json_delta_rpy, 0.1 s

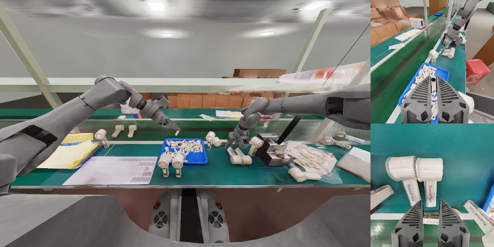R 355 -324 47, 29 0 -96, -1 100 0, 52. L 304 71 258, 26 -66 -71, -93 -37 0, 16. Base. Camera -238 27 601, 87 0 -50, 0 -100 0

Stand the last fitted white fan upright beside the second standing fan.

{"right": {"position": {"x": 1.2, "y": 0.0, "z": -2.4}, "grip": 0.45}, "left": {"grip": 0.00}}
